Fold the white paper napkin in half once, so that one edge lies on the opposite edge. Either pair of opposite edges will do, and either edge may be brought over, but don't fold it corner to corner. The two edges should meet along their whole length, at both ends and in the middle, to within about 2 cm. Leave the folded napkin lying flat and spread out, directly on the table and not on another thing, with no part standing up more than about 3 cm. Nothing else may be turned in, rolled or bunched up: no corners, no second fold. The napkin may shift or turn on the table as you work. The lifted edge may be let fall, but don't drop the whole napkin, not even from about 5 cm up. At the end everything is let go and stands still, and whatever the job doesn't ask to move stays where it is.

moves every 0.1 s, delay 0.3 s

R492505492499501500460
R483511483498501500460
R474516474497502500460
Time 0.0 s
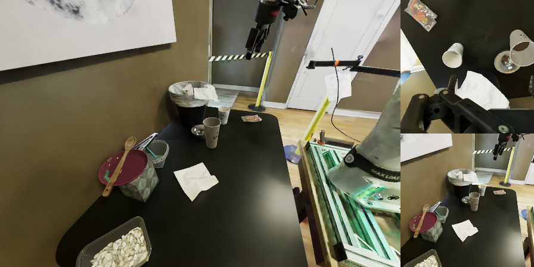C538 R553530413492596527437516424088e647456314

R468520468497503501465
R465521466496504501474
R473516475497503502483
R473515476497503502493
R473516476497504502500
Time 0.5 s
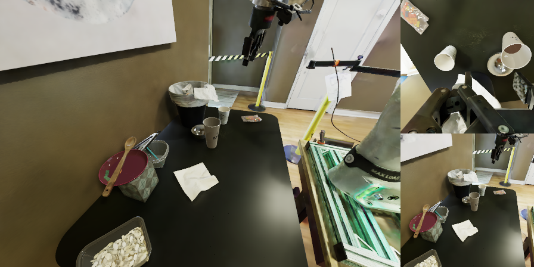C538 R546535405493597525436515424047e645456315

R469519471497504502500
R474515476497503502500
R473517475497503502500
R472517475496504502500
R468519471496504502500
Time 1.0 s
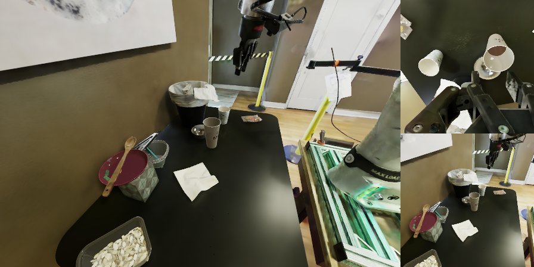C538 R536541395494597522434513426039e640455317

R474515477497504502500
R472516476497504502500
R470517476497504502500
R467519472496504501500
R472515478496503501500
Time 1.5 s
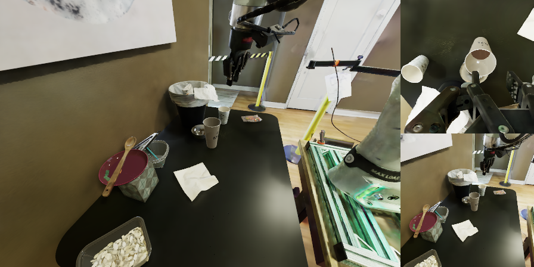C538 R528548386494598519432510427039e635455319

R470516477496503501500
R468517477496504502500
R465520473496504502500
R471516478497504501500
R470517478496504501500
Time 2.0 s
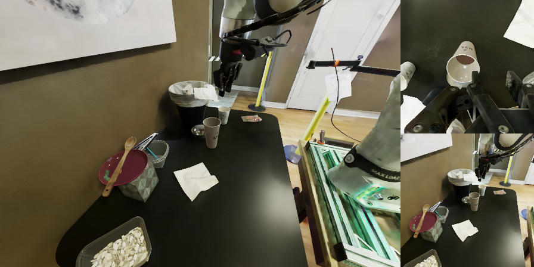C538 R520555377494599516430507429039e629455322

R469519477496504501500
R466522474496504501500
R471518479496503501500
R471520478496504501500
R470522477496504501500
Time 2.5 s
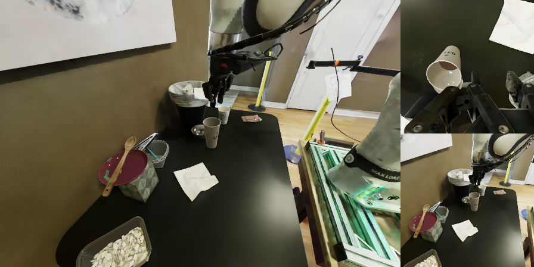C538 R511563368494599513428505431039e621456324

R467525474496504502500
R472520479496504501500
R472523479496504501500
R471525479496504501500
R469528476496504501500
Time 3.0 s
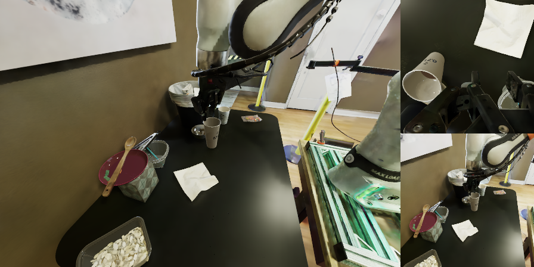C538 R502572360494599510426502433039e612458327

R474523481497504501500
R474525481497504501500
R473528482497504501500
R472532480497504501500
R476526484498503501500
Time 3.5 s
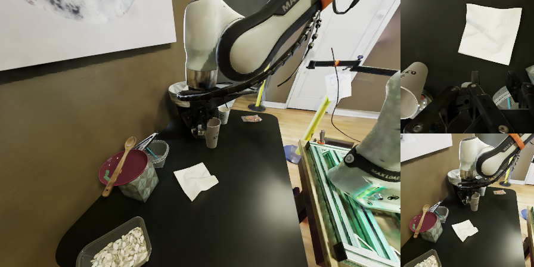C538 R495582352494600506424500435039e603462330

R476529485498503501500
R476532486498503501500
R475536485498504501500
R479529488498503500500
R479532489498503500500
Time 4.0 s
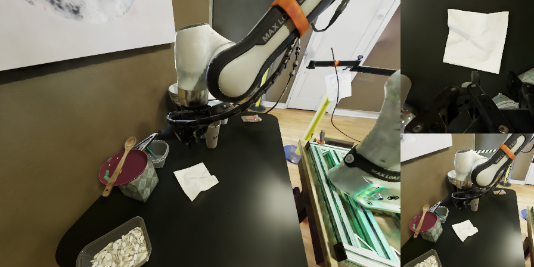C538 R488593345494600502422496438039e594466333

R479535490499503501500
R479540490498503501500
R482532492499503501500
R483535494499503501500
R484537496499503501500
